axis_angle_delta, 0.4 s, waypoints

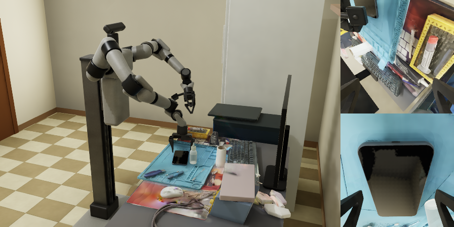R 411 -102 37, 6 -25 -97, 97 23 0, 89. L 370 207 165, 34 -63 -70, -16 69 -71, 89. Camera 900 -1663 843, -31 89 -34, 94 33 0

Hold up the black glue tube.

right position: 2.0 3.3 6.5; rotation: -0.54 0.60 0.59 0.3; gripper: 9.0
left position: 0.0 0.0 0.0; gripper: 9.0
